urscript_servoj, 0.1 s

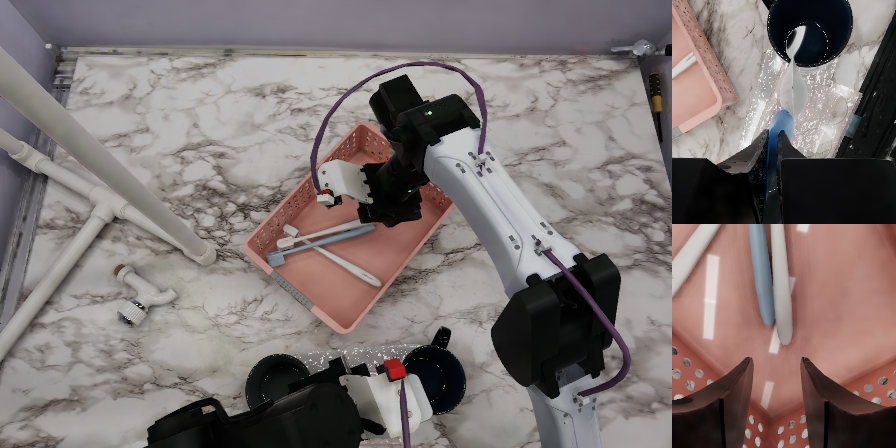R joints 24 141 129 -75 -23 -79, 426 -70 53, -12 39 -91, 97 25 -2, 37. L joints -67 76 59 -27 -4 2, 152 -19 166, 34 -64 -69, -91 -40 -8, 7. Camera 148 0 756, 34 1 -94, 2 -100 0
servoj([0.4254, 2.4527, 2.2557, -1.3138, -0.4025, -1.3845]) # right
rq_move(144) # right
servoj([-1.1775, 1.3227, 1.0280, -0.4665, -0.0671, 0.0378]) # left
rq_move(236) # left

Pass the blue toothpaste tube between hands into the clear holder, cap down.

servoj([-1.1813, 1.3332, 0.9759, -0.4314, -0.0657, 0.0427]) # left
rq_move(255) # left
